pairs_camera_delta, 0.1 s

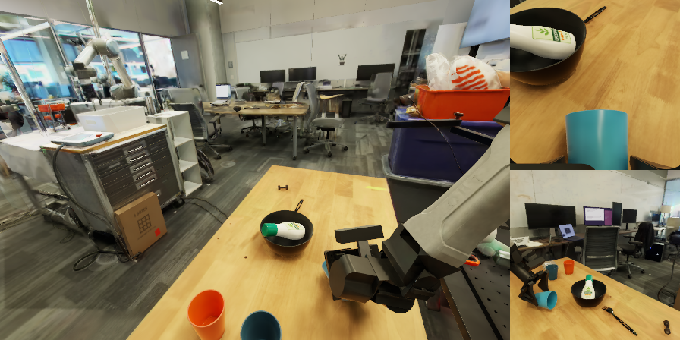R 227 280 512, -5 19 98, 99 -11 8, 74. Camera 519, -6 -90 -43

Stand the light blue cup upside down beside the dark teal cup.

position x=+1 y=-1 z=+0 rotation rx=+2.1 ry=-0.2 rz=+0.4
